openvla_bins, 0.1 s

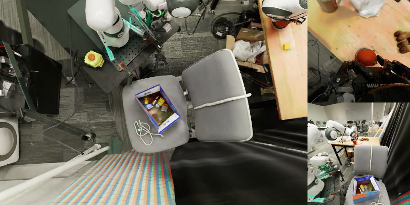R 665 -434 947, 37 -23 90, 75 64 -14, 75. Camera 942, 0 -9 -100

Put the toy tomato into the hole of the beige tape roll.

129 129 128 128 129 129 101
